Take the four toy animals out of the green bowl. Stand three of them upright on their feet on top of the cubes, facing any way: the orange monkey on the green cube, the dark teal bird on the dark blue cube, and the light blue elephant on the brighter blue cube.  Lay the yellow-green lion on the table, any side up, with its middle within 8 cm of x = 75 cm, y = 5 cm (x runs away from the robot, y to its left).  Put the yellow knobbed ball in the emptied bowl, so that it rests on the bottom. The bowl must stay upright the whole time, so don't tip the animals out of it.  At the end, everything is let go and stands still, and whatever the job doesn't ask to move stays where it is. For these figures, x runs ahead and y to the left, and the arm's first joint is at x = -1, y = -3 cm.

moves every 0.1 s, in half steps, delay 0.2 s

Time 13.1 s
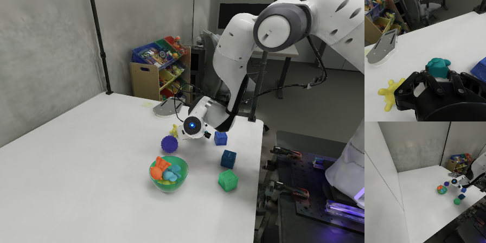C532 R524655469516561578587529459047e565514390

R496496510
R496498507
R497500503
hold
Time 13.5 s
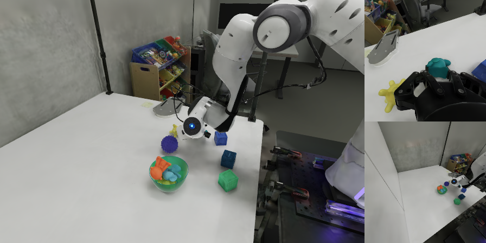C532 R523654470516559579587529460047e565514390

hold
hold
hold
hold
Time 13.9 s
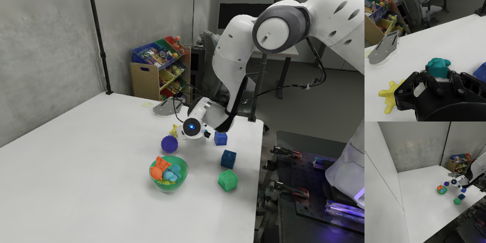C532 R523654471516558580587529461047e564515390

hold
hold
hold
R503500500497500500528
R503500500497500500528
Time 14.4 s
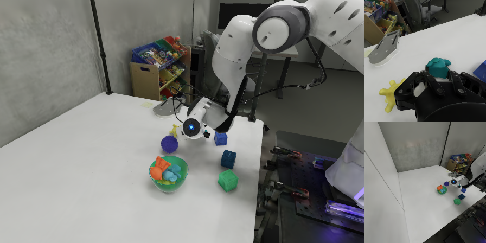C532 R523654470516558580587529461047e564515390

R503500500497500500528
R502500501499500502521
R496482478498500499511
R491464455
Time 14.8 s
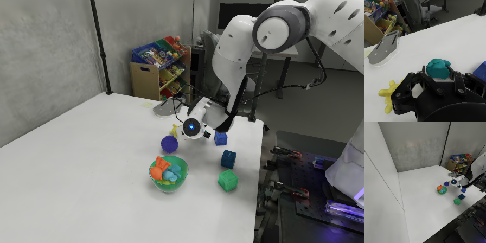C532 R523654471517559579587529460072e565515390

R494432449490506496507
R504402450480514493508
R519384472468524488507
R532376491461528484500
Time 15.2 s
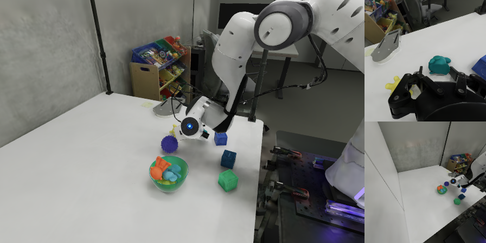C532 R520650466517561577587528459083e567510390

R541380504454530483500
R545390510451530483500
R540398509449530485500
R529404507451530486500
